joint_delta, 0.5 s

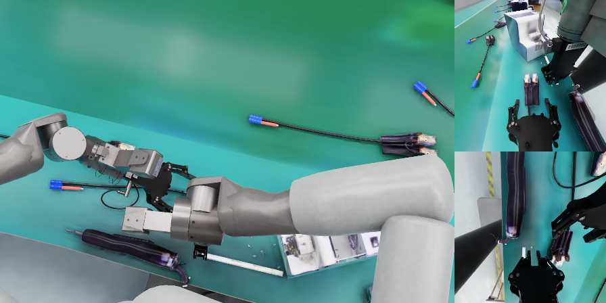R joints 99 -3 -120 -105 107 57 -14, 225 61 34, 0 1 -100, 100 8 0, 15. L joints -80 68 122 -102 -46 -16 -41, 303 127 43, -6 -83 -56, -100 8 0, 69. Camera 108 -16 1061, 29 7 -95, 25 -97 0

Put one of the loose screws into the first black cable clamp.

R501481491508515494489499 L508489500507493489501501
